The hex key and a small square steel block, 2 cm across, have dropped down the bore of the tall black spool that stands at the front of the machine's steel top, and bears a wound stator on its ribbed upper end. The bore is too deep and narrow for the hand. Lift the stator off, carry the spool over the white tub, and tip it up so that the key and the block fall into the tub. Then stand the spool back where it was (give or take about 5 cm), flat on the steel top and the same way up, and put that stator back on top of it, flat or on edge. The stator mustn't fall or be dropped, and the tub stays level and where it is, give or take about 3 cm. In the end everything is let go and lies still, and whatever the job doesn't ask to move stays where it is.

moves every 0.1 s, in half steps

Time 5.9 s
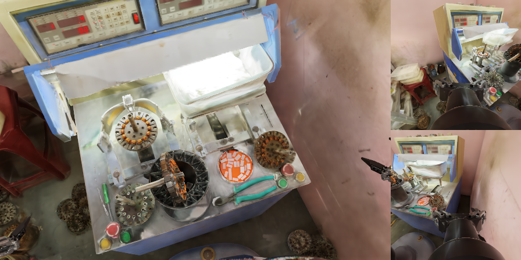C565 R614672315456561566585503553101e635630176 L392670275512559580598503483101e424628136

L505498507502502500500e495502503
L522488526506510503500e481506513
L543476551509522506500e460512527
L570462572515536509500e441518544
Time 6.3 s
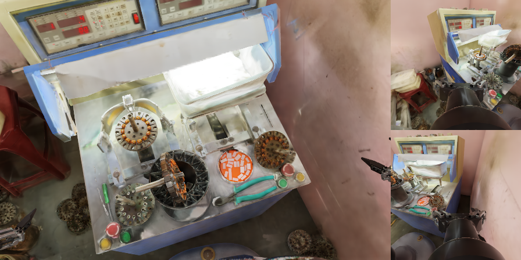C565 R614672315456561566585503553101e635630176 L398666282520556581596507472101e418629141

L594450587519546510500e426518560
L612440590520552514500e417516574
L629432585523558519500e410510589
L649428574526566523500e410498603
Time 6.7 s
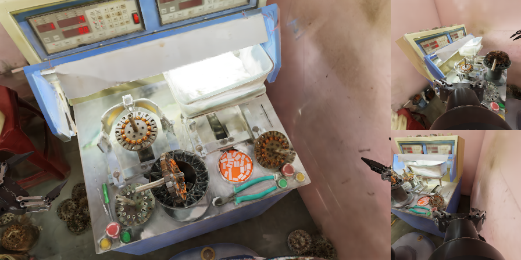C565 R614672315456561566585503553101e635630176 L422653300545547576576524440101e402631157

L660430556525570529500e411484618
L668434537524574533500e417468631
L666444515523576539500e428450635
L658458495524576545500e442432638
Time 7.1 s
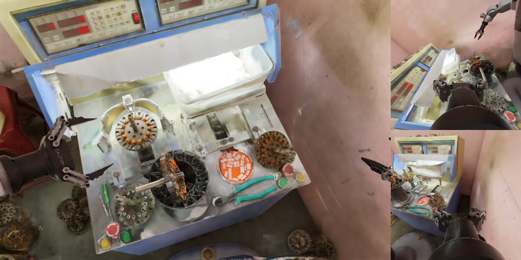C565 R614672315456561566585503553101e635630176 L456640307568550553526551418101e386623183

L641472477521576549500e459416635
L621486463521574553500e476404630
L595496461520568555500e495392617
L567516457516562558500e512380600
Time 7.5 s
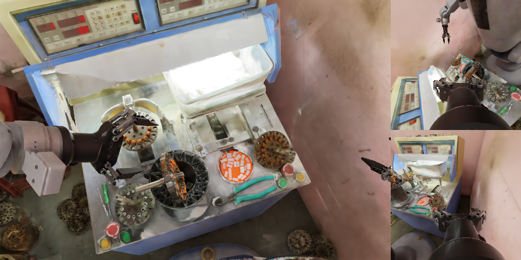C565 R614672315456561566585503553101e635630176 L480637301565571526462561430101e382603208

L546522460514558557500e526380588
L525522464512552557500e538384572
L505520472510544555500e544392557
L493518480511538551500e549404542
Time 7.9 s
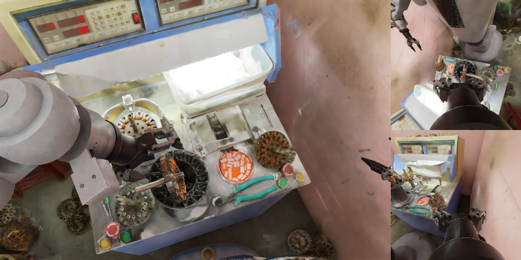C565 R614672315456561566585503553101e635630176 L484641294539591514420541456101e389580223

L486514487508530544500e547418529
L483510491506524536500e543434520
L485506495503518527500e532452512
L491502496503510517500e521472508
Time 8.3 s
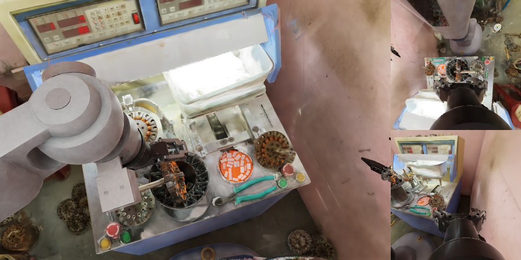C565 R614672315456561566585503553101e635630176 L482642293519597513407522472101e396568227

L496500499501502506500e508490501
hold
hold
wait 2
L502518500500500500460
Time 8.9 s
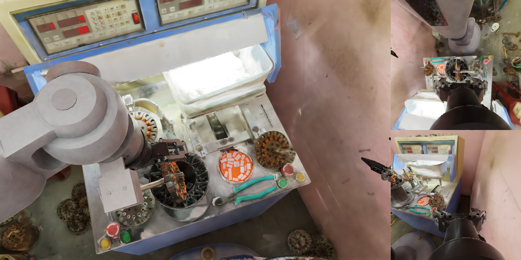C565 R614672315456561566585503553101e635630176 L481643293518597513406521472096e397567228

L504530503500500500460
L506532499500502500460
L506526501500502500467e513482498
L504522499500500500478e515478497
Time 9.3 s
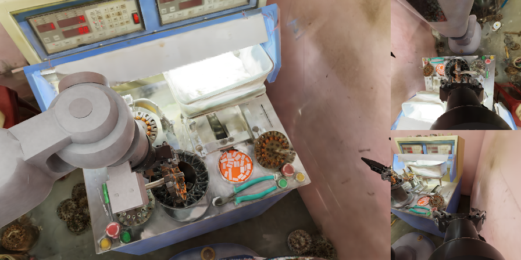C565 R614672315456561566585503553101e635630176 L483648293518597513406521472045e398566229

L500516500500500502489
L502514500
L504512501
L504512499
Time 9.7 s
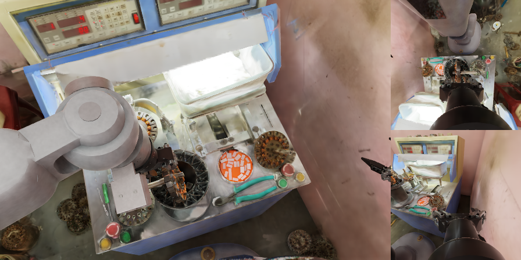C565 R614672315456561566585503553101e635630176 L483651294518598513406521472039e399565229

L504512499
L502512500
L502508500e507490495
L502504500500500500462e507488495
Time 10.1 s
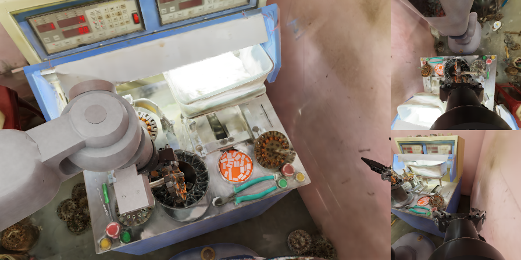C565 R614672315456561566585503553101e635630176 L483652294518598513406521472039e400564230

L500500498500500500462
L502500498500500500474
L500500498500502500488
L500500498500502500488
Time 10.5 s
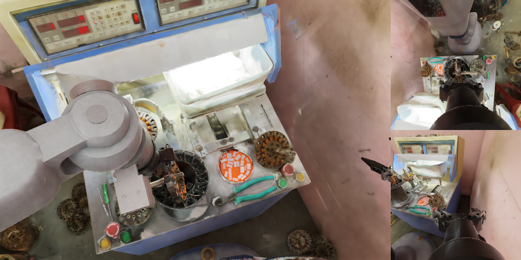C565 R614672315456561566585503553101e635630176 L483652294517598513406521472014e400563229

L500500498500500500488
hold
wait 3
L496480497
L492460497
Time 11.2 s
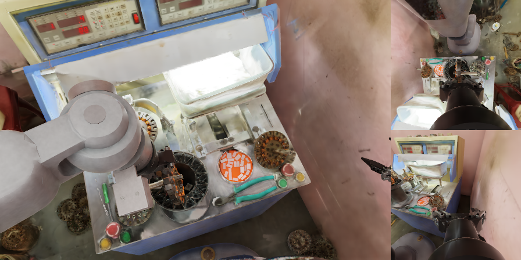C565 R614672315456561566585503553101e635630176 L482651292517598511406519472013e400563228

L491446504
L495434515505498497490
L495438515505498497490e510480469
L497446514505500497490e514476468
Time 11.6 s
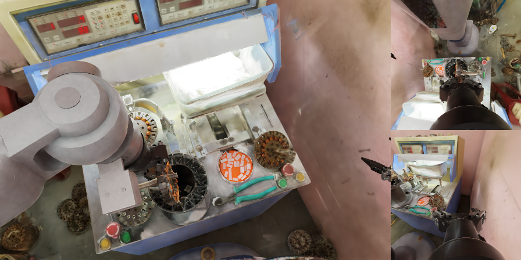C565 R614672315456561566585503553101e635630176 L481642291517598511406519473013e401561223

L497466514
L499482514
L500490512
L502490513
L502490513
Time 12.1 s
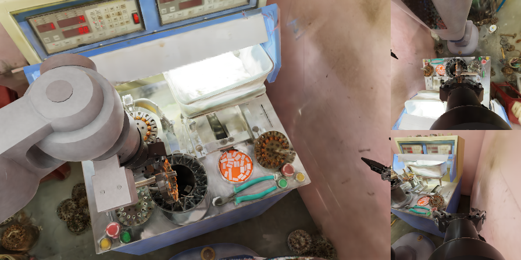C565 R614672315456561566585503553101e635630176 L480640291517598511406520473013e402560222

L502490513
L502492509
L503494505
L502496502
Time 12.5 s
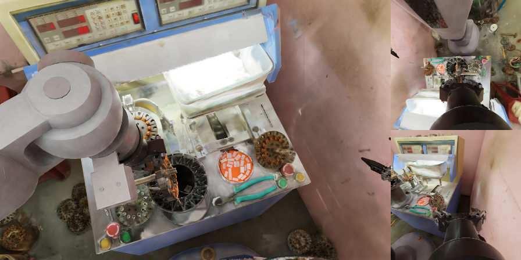C565 R614672315456561566585503553101e635630176 L480639292517598512406520473013e402560222

L502496502
hold
hold
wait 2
L481486494500490500490
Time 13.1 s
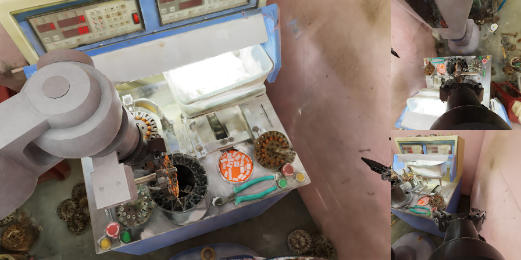C565 R614672315456561566585503553101e635630176 L480638292517598513406520472013e401560220

L460474486500482500490
L438464482500476500490
L435460480500474500490e492508423
L433456479500472500490e501502419
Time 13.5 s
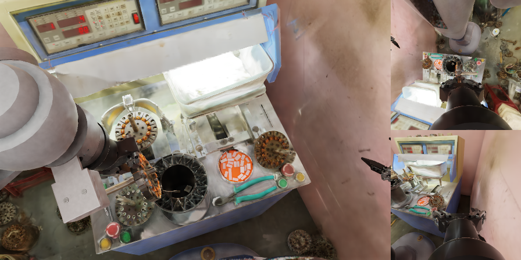C565 R614672315456561566585503553101e635630176 L468630289515598516412520457013e399562209

L431458479500470500490
L428460481500470500490
L433456479500472498490e520494424
L435456480498472498490e554462406
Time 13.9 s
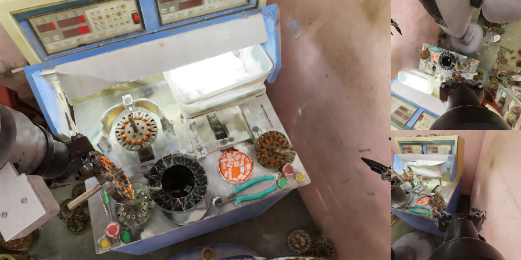C565 R614672315456561566585503553101e635630176 L455621284512598519423521440013e401563194

L430458481500472500490
L439468487500476500490
L457476488498482500490e555468453
L479490492498492500490e537476474
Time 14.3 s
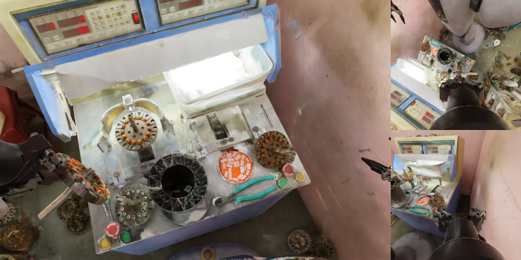C565 R614672315456561566585503553101e635630176 L445615281509598520432521430013e411557182

L490498498
L498502500
L498502500
hold
R478484498505492505500
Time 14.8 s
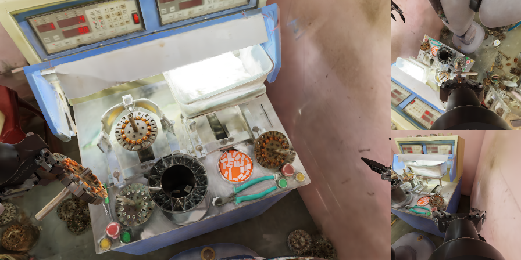C565 R614672315456561566585503553101e635630176 L444614281509598520432521429013e412556181

R458468494510486510500
R440452493517480515500e499490496
R426442492521476518500e500492498
R425446488517474517500
